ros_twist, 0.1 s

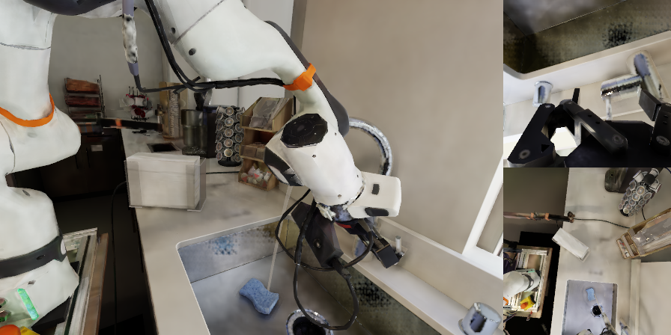R 651 -292 118, 65 -5 -76, 25 96 15, 80. Camera 207 -533 422, 45 84 -31, 89 -46 6

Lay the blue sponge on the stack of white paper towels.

twist: {linear: {x: -0.062, y: 0.030, z: -0.029}, angular: {x: 0.05, y: 0.11, z: -0.15}}
gripper: {position: 0.088}
